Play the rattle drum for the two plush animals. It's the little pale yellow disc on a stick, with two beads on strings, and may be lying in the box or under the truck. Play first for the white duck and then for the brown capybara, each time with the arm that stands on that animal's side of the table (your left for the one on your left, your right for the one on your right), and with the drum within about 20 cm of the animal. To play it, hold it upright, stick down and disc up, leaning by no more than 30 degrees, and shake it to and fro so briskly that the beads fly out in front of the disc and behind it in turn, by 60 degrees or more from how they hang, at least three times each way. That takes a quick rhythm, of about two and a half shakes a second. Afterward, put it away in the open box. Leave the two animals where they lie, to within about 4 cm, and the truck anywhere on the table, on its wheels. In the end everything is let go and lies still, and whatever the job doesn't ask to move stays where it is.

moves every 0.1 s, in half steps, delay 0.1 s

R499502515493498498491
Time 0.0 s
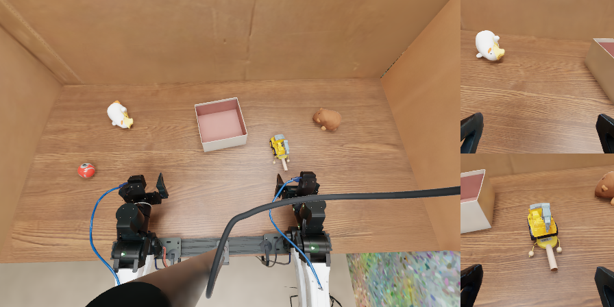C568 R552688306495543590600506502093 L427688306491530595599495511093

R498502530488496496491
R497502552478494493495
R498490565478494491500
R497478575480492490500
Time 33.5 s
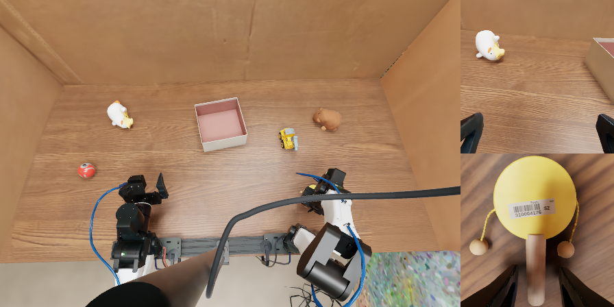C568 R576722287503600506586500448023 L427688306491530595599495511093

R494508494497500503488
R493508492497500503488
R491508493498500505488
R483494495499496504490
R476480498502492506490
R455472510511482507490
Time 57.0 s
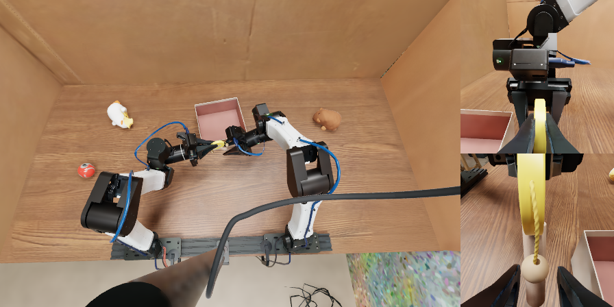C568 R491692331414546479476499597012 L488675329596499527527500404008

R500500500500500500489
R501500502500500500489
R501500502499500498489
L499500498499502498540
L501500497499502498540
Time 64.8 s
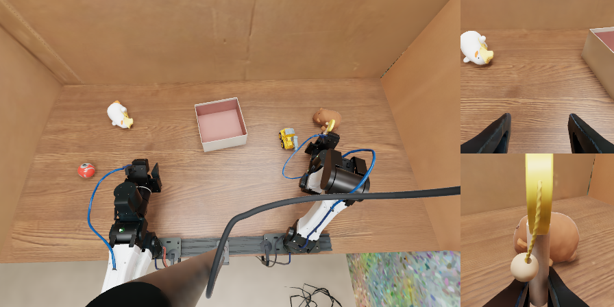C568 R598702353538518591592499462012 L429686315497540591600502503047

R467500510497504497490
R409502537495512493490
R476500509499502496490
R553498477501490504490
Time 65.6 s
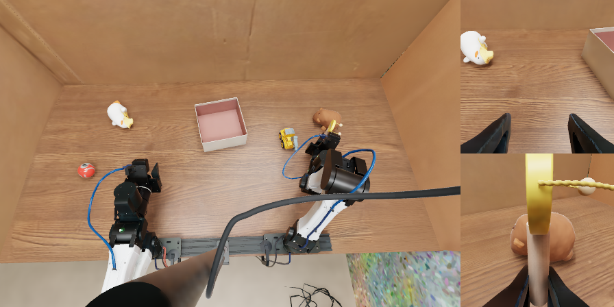C568 R593702355538518591593498462012 L429686315497540591600502503047

R594498460502488506490
R529498485500498500490
R448498521498510494490
R461500516499494496490
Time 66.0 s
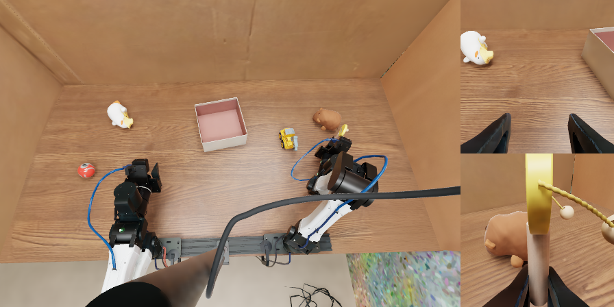C568 R602702351540518590591500459012 L429686315497540591600502503047

R534498483501482502490
R540500481500504500490
R470500511496516495490
R415486524483502495490
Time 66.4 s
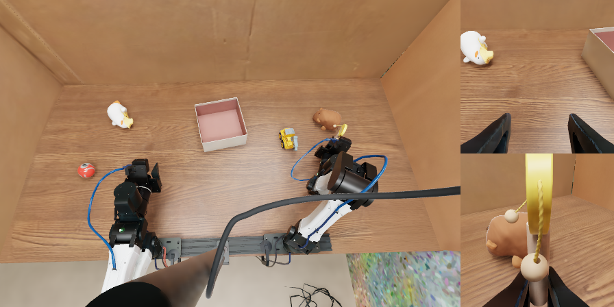C568 R599702352539518590592499460012 L429686315497540591600502503047

R436470500474498499490
R459434487479496495490
R453410498490488491490
R433428503490480491490
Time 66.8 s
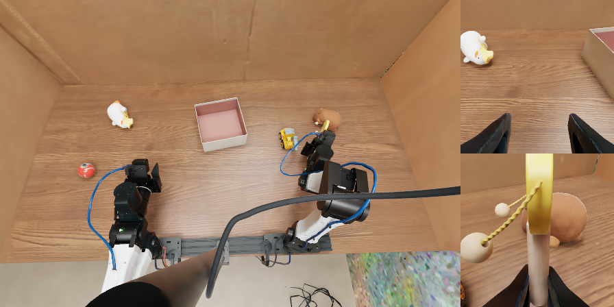C568 R588702352535536587593496464012 L429686315497540591600502503047

R431438508490478491490
R430438512495476491490
R430432519499476490490
R426434520500478489490
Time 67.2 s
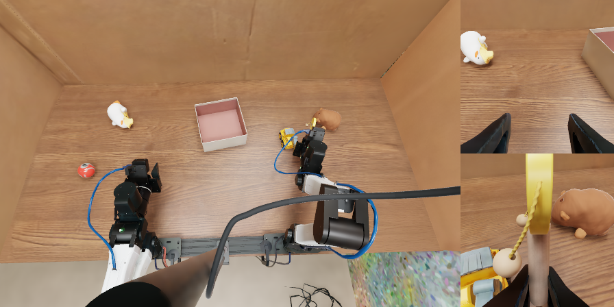C568 R575699350524547585597492477012 L429686315497540591600502503047

R425436521500478489490
R426438518500480489490
R430438517502480489490
R430438519502482489490
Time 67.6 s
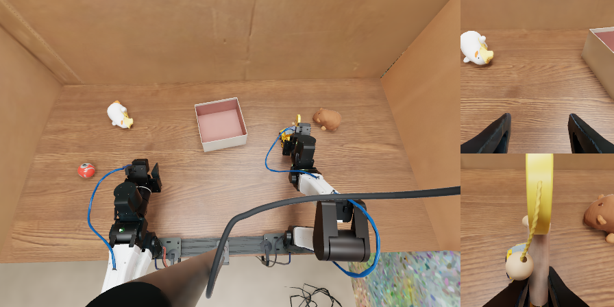C568 R561696351513553584599489491012 L429686315497540591600502503047

R430442517502482487490
R428442517500482489490
R428442517500484489490
R428442519500486489490
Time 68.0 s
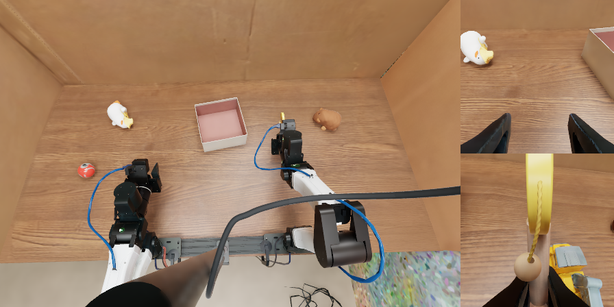C568 R546694351505559581599485506012 L429686315497540591600502503047

R426444520500486489490
R428454519497488491490
R428464519493488492490
R426472520487490494490
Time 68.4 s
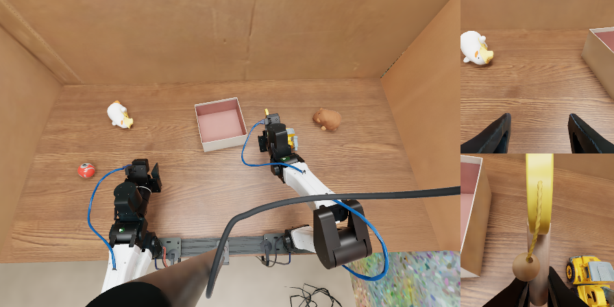C568 R533690352499564577597480517012 L429686315497540591600502503047

R425472521485492495490
R424472525486496497490
R424474525485498499490
R427482528481500500490
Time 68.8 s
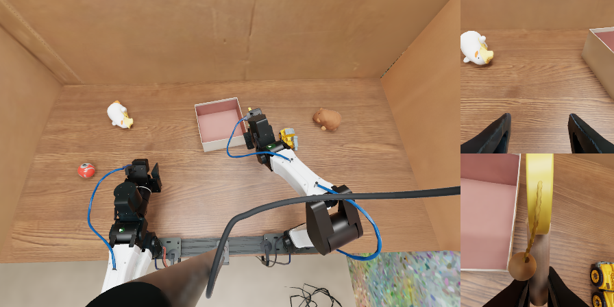C568 R521691353498573568594479526012 L429686315497540591600502503047

R425486529477502502490
R427496533472506504490
R427502535469508507490
R431514539467510510490
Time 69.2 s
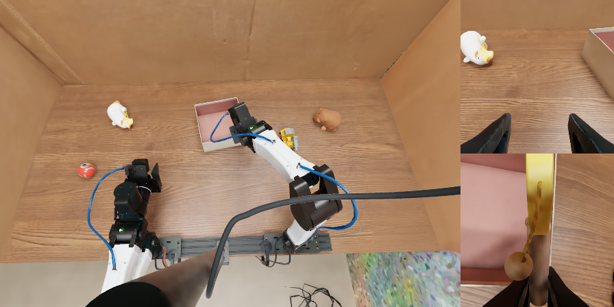C568 R509693356500585552594482529012 L429686315497540591600502503047

R435524538466512512490
R443538537467514516490
R451546535467514516490
R463548528474512516490
